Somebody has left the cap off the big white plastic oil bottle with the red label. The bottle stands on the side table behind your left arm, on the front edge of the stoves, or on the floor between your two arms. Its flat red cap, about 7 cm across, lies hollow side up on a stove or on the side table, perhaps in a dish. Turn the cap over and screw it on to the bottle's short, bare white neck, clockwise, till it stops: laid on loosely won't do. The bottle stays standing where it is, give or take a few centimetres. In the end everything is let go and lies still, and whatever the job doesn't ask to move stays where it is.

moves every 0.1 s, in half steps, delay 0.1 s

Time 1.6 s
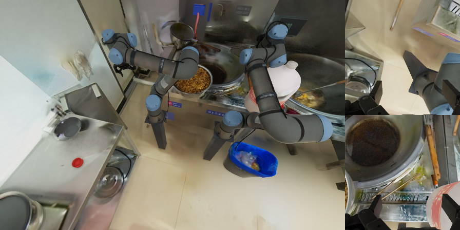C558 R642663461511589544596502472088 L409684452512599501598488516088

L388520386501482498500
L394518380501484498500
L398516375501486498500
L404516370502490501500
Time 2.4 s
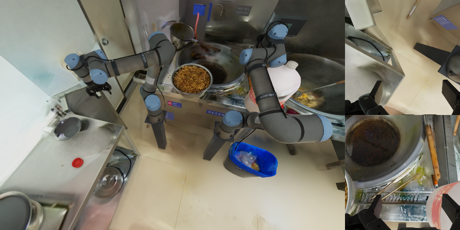C558 R642663461511589544596502472088 L373691406513599504595487530088

L421526361
L421530361501504504500
L421534361501504504500
L423540363500508506500
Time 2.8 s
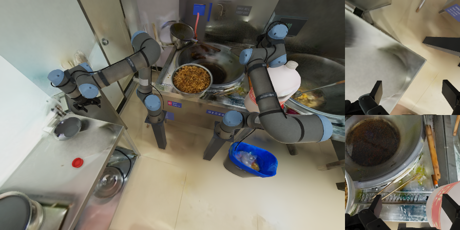C558 R642663461511589544596502472088 L358696381510599504595489528088

L424544364498508506500
L424550366498510506500
L426554365498510506500
L427562369498512506500
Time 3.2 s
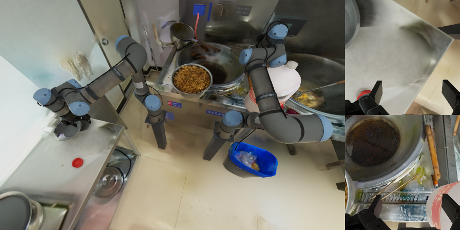C558 R642663461511589544596502472088 L345705356506600503597493522088

L429566370498514506500
L430574374498516506500
L434578375498516506500
L444572395498512506500
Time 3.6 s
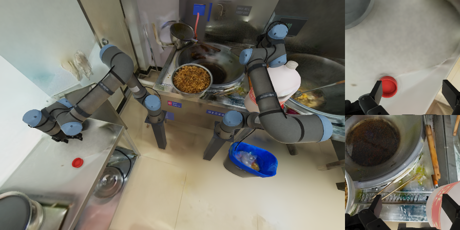C558 R642663461511589544596502472088 L332718332503600501599497513088

L455562413498510506500
L471544443499506504500
L481532459499506502500
L491514481
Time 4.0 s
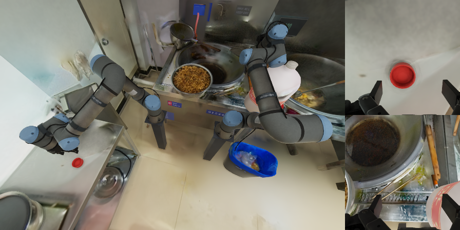C558 R642663461511589544596502472088 L326728320501600501600499508088

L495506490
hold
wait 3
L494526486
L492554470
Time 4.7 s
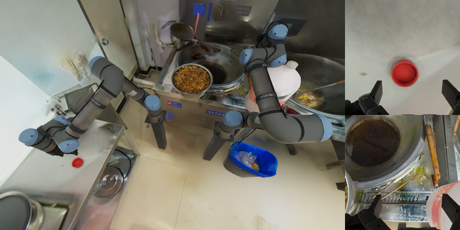C558 R642663461511589544596502472088 L325729318500600500600500507088

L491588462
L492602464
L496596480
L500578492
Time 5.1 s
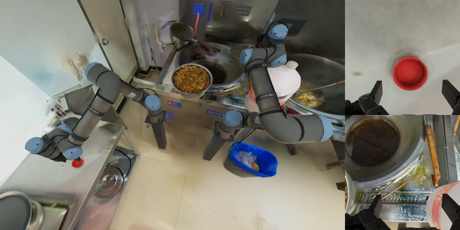C558 R642663461511589544596502472088 L323746312500600500600500507088

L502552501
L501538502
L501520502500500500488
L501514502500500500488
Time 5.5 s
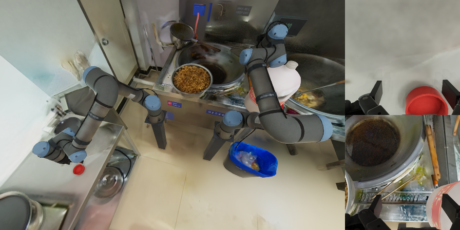C558 R642663461511589544596502472088 L323753312500600500600500507087

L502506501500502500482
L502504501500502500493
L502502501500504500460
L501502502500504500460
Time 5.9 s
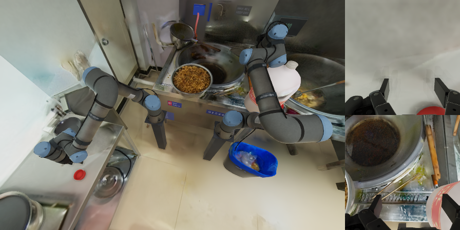C558 R642663461511589544596502472088 L323754312500600500600500506068

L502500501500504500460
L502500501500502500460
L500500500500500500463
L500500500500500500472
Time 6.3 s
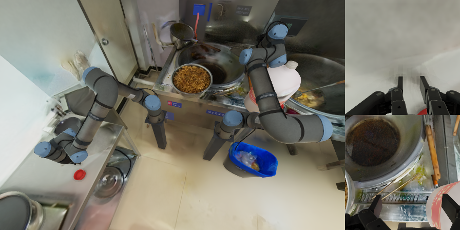C558 R642663461511589544596502472088 L323754312500600500600500505013

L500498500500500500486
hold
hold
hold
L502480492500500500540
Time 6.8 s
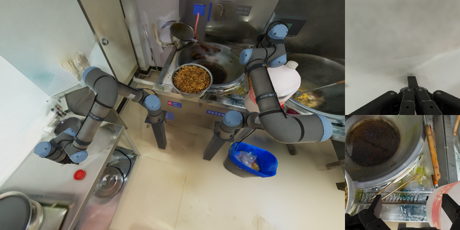C558 R642663461511589544596502472088 L323754312500600500600500505000

L506462487500500500540
L516438469500500500540
L521432458500500500540
L531442438500500500540
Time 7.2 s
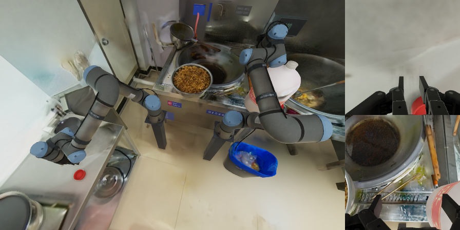C558 R642663461511589544596502472088 L326745307500600500600500505038

L537460428500500500540
L536476431500500500537
L530484444500500500525
L519494464500500500513
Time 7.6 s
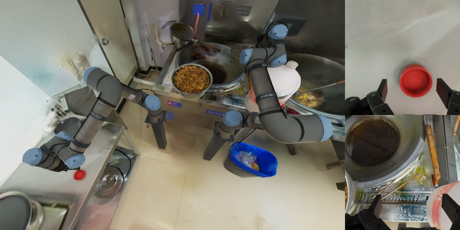C558 R642663461511589544596502472088 L332739296500600500600500505087

L515496471
L506500487
L504502495
L500504500
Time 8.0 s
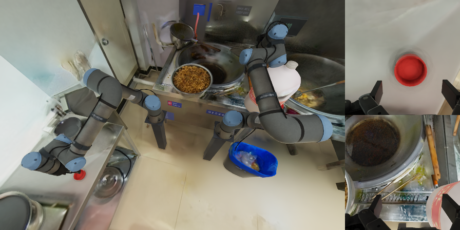C558 R642663461511589544596502472088 L334738292500600500600500505087

L500504500
hold
hold
hold
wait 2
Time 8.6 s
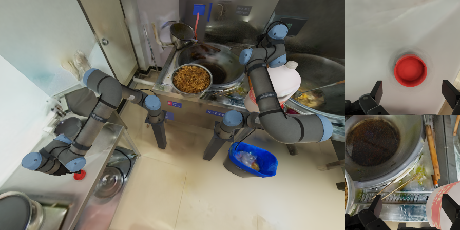C558 R642663461511589544596502472088 L334738292500600500600500505087

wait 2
L502528499
L503556497
L504572499
L502564499
L502548501
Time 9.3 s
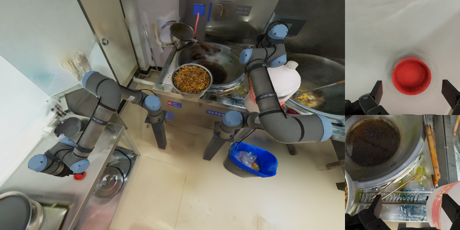C558 R642663461511589544596502472088 L334749292500600500600500505087

L502534501
L501518502501500498489
L502512501501500498489
L500506500501502498482
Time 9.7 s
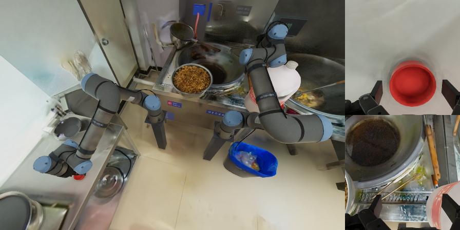C558 R642663461511589544596502472088 L334754292501600500600499505076

L500502500500504500493
L500498500500506500460
L500498500500504500460
L500498500500502500460
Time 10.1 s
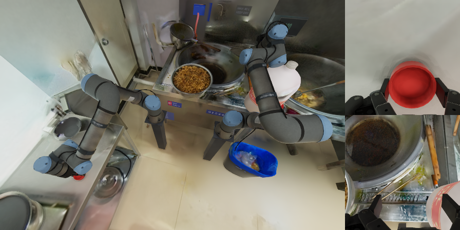C558 R642663461511589544596502472088 L334754292501600500600499502068

L500498500500500500460
hold
hold
R487490502500502506500 L500464500
R475482507502504513500 L500430500
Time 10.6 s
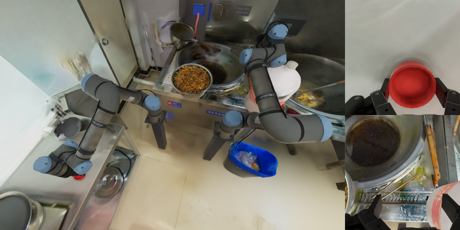C558 R642663461511589544596502472088 L334753292501600501600499502068

R457468512504508522500 L503380505
R448462513504508526500 L505358510501502498490
R442456512501510530500 L525362547507504492490
R443456510501510532500 L542386582512504483490
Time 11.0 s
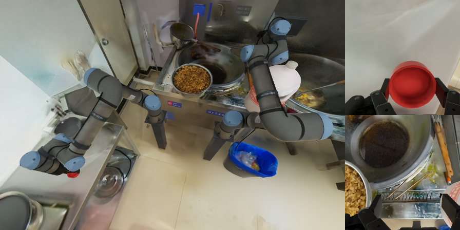C558 R633656463499589546593518467088 L336730295503600502600497501068

R442456505499510531500 L560410612517506478490
R441456503498510533500 L564418618518506476490
R441456501496512534500 L570422620517508478490
R442458499495512536500 L570424622517506478490
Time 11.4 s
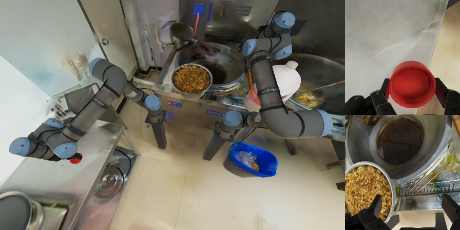C558 R622648464483588545584537461088 L347714316518598513598483496068

R442456497495512536500 L570426622517508478490
R443456495493510536500 L569428624519508479490
R442454497491510535500 L571430624519508479490
R443456495491510535500 L569430624518506481490
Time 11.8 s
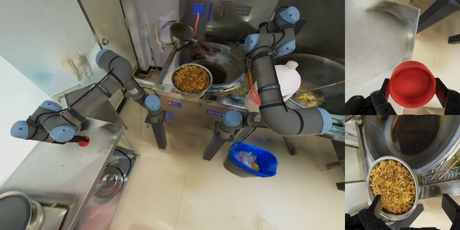C558 R611640463466584543571553454088 L360700339531592523595471489068

R444454498489510534500 L568430625518508481490
R444454498490508533500 L568432627520508481490
R446452500489504530500 L568434627520508481490
R446452500491502529500 L568434627520506481490
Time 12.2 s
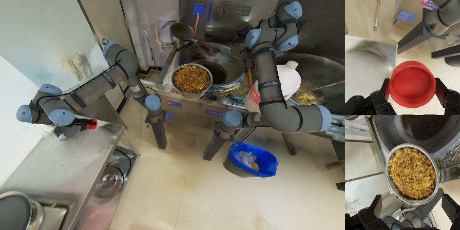C558 R601632463451577541556563446088 L373688362544584533590461480068

R445450502490502526500 L568434627520506483490
R445452502490502524500 L568434627522506484490
R444450504491498522500 L568434627522506484490
R446452505491496522500 L568434627522504482490
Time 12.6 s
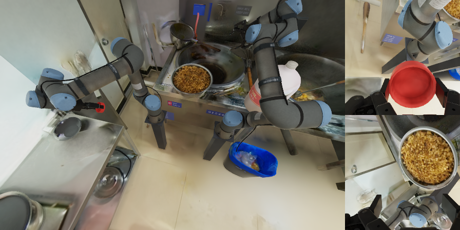C558 R591623463440571536545568442088 L385675386554573541584455471068

R446452505492496520500 L568434627522504482490
R446452505492496519500 L568434625524502482490
R444452504493494515500 L571432624524502482490
R444452504493492515500 L571432624522502482490
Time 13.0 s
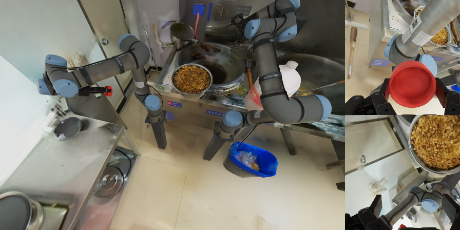C558 R581614464430565531538570440088 L398663409563559551578450462068

R443454501492492514500 L573430623521502479490
R445454502492492512500 L575428619521502479490
R443454501493492510500 L578426616522500477490
R443456501495490511500 L578424614522500477490
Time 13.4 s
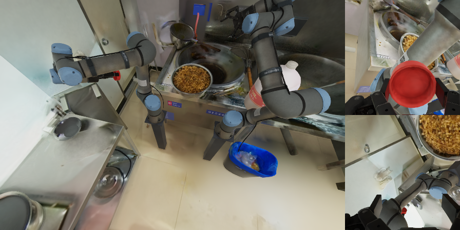C558 R571606464424560524536570439088 L412649431570543557571446454068

R442458499495490511500 L584422609520500475490
R442458499495490511500 L587420604519500472490
R440456496493490508500 L594418598518502470490
R441458495493488508500 L595416592516502469490
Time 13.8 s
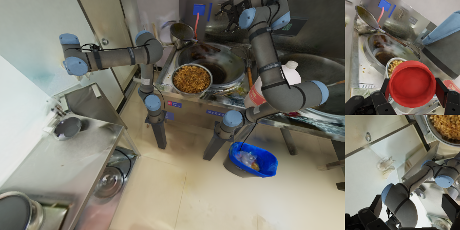C558 R560598464419556517535570438088 L428634451576522561561441447068

R440458492494488506500 L603414580514504469490
R440460492496488507500 L609412573512506466490
R438460490496488507500 L617414557512512466490
R441462488496488507500 L623414544511514466490
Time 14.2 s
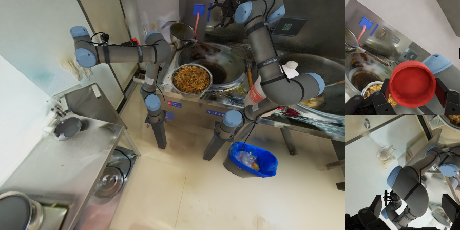C558 R549590463415552509537570439088 L448618465581501559545434439068

R440462486494488506500 L629416523510518467490
R440464486494488506500 L633416509510522467490
R438464483494488506500 L634420486512528468490
R441464482496488505500 L633424474511532470490
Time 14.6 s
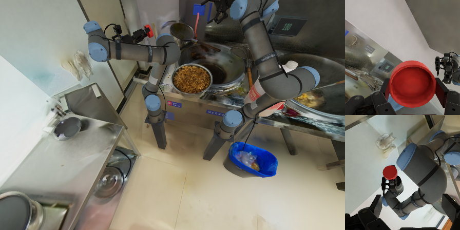C558 R538584460413549501539569439088 L472602467586479547522432430068

R439464479496488505500 L633430455513536472490
R440466477496486505500 L632432444516540474490
R448472480494488505500 L608446441515536477490
R460476481495490503500 L586458445514530481490
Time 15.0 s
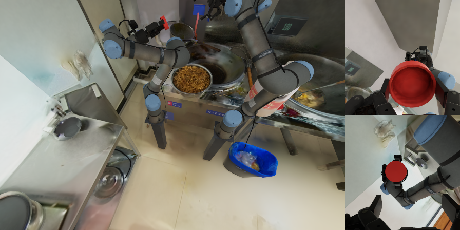C558 R528578456412546492541569440088 L496590458589461523492438422068

R472484487498494501500 L557476459510520488490
R480488490 L541482469509514492490
R489494496 L519492485505508497490
R496498499 L508498494
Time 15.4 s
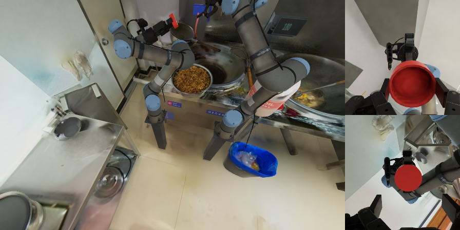C558 R524575454412546489542568441088 L504586452588455511481443420068

L500502500
hold
hold
hold
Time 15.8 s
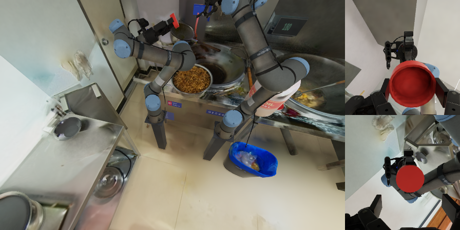C558 R524575454412546489543568441088 L504586452589455511480443420068

hold
R474518496
R448536492
R426546488504498501500
R424542487508494502500
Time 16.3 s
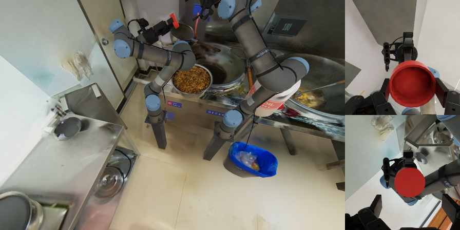C558 R516580453412545489542569441088 L504586452589455511480443420068

R428536489506496502494
R436532491502498501494
R453526496500500500491
R465520498
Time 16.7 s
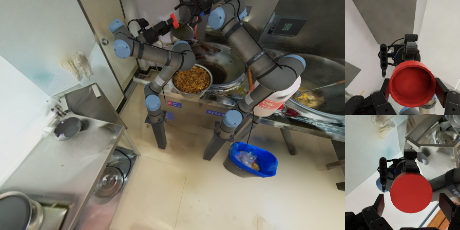C558 R504586452411545489543571444082 L504586452589455511480443420068

R480512498500500500493
R485508500
R494504500498502499492
R496502501496502499500
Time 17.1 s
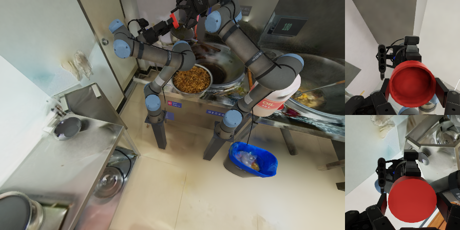C558 R502588451411545489543571444074 L504586452589455511480443420068

R496502499494502498492
hold
R498500499496502499460
R498500499496502501460
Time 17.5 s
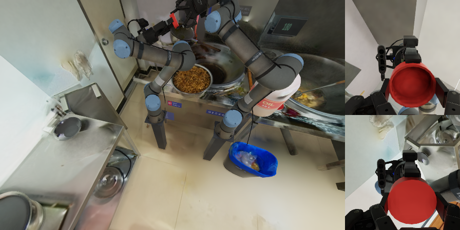C558 R502588451411545489542569442068 L504586452588455511480443420068

R498500499496502499460 L500500500502498501520
R498500499498500499460 L500500500502498501520
L502500501502498501520
L502500501500500500515
